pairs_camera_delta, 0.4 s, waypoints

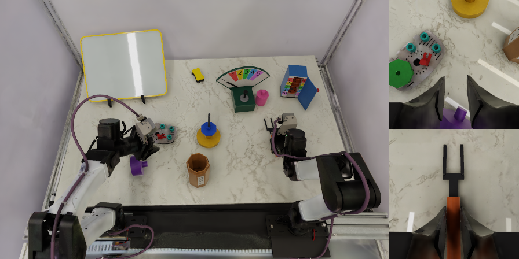R 315 38 1054, -6 -49 87, 100 -9 2, 18. L -143 54 946, 73 -19 66, 56 72 -41, 29. Camera 963, -3 -50 -87

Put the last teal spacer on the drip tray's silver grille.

R: position x=-4 y=+1 z=+0 rotation rx=-0.4 ry=-0.8 rz=-0.4 grip=-18 | L: position x=+0 y=+0 z=+0 rotation rx=-0.1 ry=+0.0 rz=-0.1 grip=+1
